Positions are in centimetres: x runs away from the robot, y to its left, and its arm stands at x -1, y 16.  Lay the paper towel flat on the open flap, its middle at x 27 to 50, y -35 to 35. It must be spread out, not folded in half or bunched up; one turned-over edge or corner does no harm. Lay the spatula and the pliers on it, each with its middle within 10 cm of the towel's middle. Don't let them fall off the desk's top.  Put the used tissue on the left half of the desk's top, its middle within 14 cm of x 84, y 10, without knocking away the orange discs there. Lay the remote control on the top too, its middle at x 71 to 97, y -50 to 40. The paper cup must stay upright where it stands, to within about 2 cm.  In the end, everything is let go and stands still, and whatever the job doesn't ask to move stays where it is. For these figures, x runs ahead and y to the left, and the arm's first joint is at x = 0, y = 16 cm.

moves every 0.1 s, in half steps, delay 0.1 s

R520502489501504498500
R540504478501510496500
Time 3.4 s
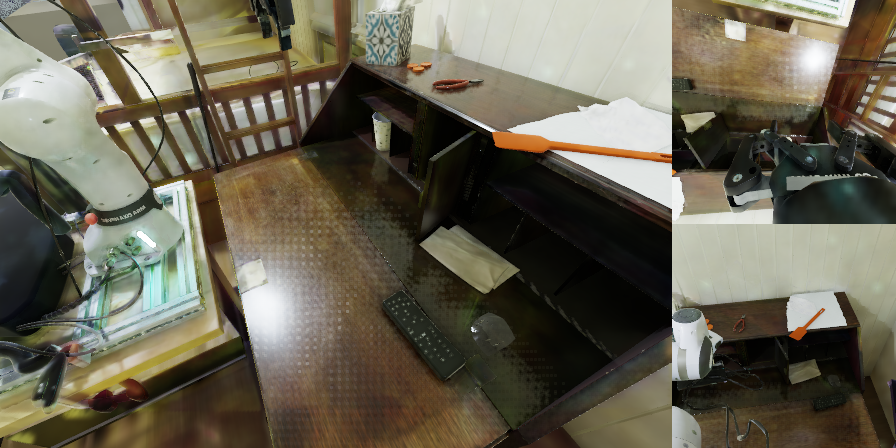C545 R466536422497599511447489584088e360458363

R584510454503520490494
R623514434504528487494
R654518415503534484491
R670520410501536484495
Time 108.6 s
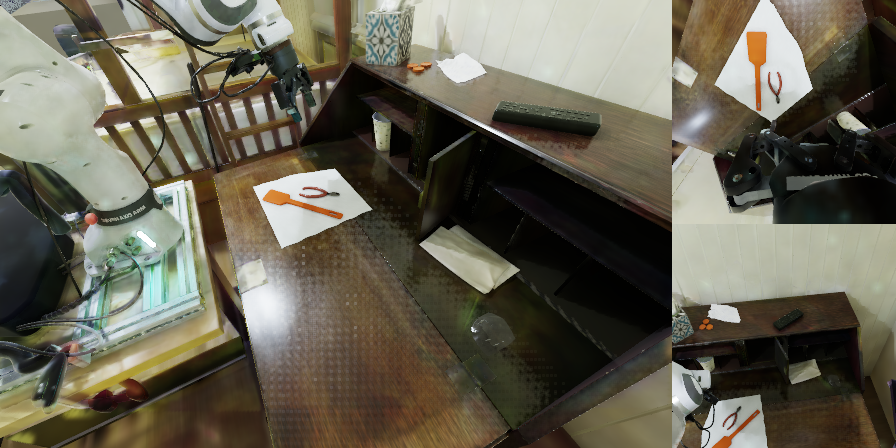C545 R475578431529595490534500594088e373457379

R502504501
hold
hold
hold
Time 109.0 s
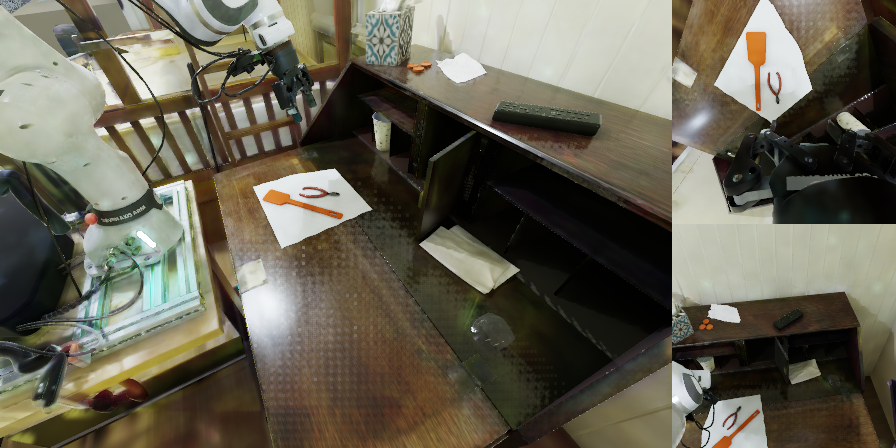C545 R475579431528595490534500594088e374457379

hold
hold
hold
hold
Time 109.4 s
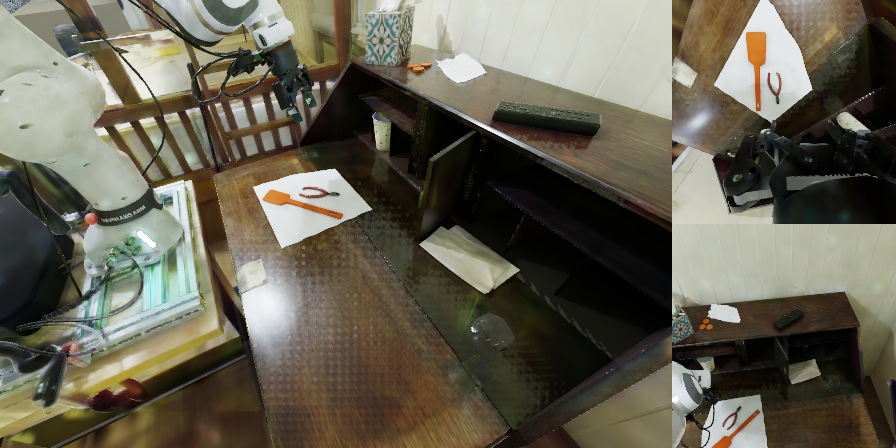C545 R475579431528595490534500594088e374457379

hold
hold
hold
hold
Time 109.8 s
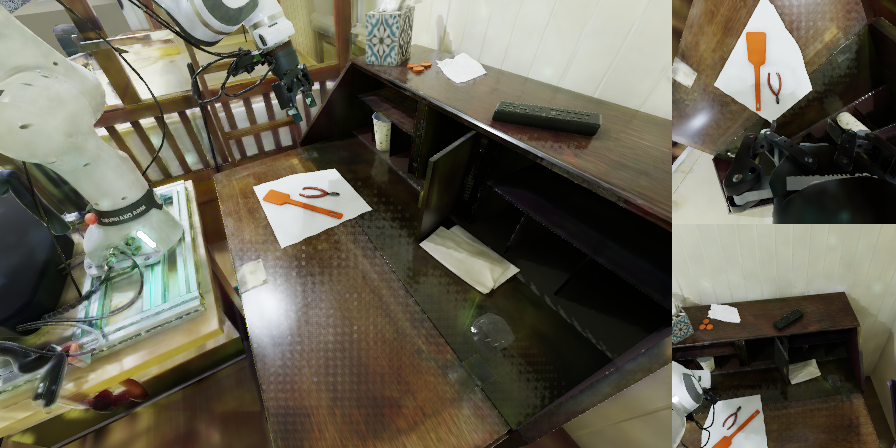C545 R475579431528595490534500594088e374457379

hold
hold
hold
hold
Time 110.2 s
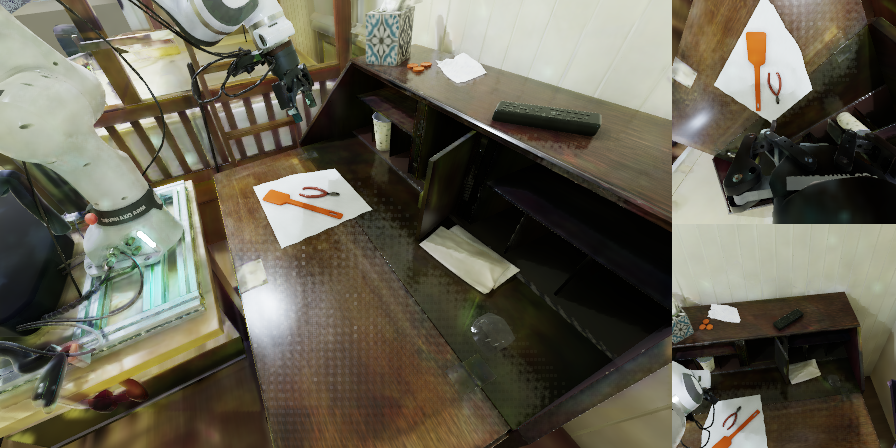C545 R475579431528595490534500594088e374457379

done
